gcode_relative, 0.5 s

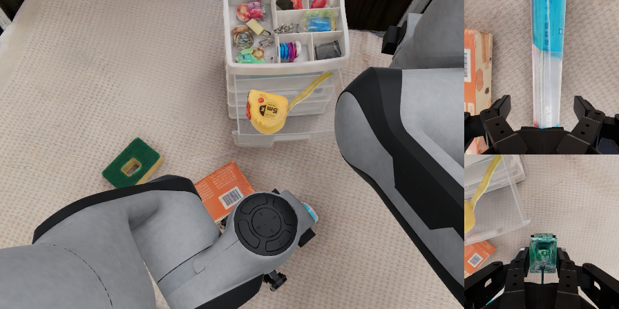R 421 -181 242, 2 -1 -100, 0 -100 1, 31. L 217 -28 69, 0 1 -100, -62 -79 -1, 79. Camera 131 -15 843, 33 7 -94, 22 -98 0

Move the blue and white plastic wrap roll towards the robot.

T1 G91 G1 X25.2 Y39.8 Z1.0 A0.2 B0.1 C5.7 S0.1
T2 G91 G1 X-0.1 Y-0.1 Z-18.4 A0.0 B0.0 C0.0 S79.3
